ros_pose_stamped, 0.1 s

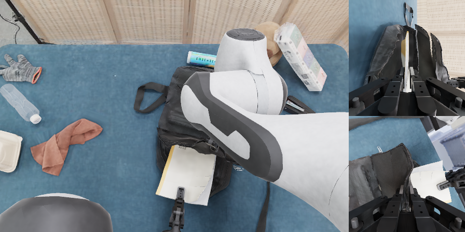R 348 -91 193, -39 3 -92, -80 48 35, 7. L 217 -2 103, 95 -10 -30, 30 -3 95, 8. Camera 160 13 884, 36 2 -93, 5 -100 0
right_pose: {position: {x: 0.3480, y: -0.0911, z: 0.1932}, orientation: {x: 0.499, y: -0.844, z: -0.112, w: 0.164}}
right_gripper: {position: 0.0074}
left_pose: {position: {x: 0.2172, y: -0.0019, z: 0.1030}, orientation: {x: 0.599, y: 0.542, z: 0.395, w: 0.438}}
left_gripper: {position: 0.0077}

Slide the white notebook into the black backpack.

right_pose: {position: {x: 0.3480, y: -0.0910, z: 0.1932}, orientation: {x: 0.499, y: -0.844, z: -0.112, w: 0.163}}
right_gripper: {position: 0.0003}
left_pose: {position: {x: 0.2461, y: -0.0070, z: 0.0910}, orientation: {x: 0.607, y: 0.550, z: 0.386, w: 0.426}}
left_gripper: {position: 0.0000}
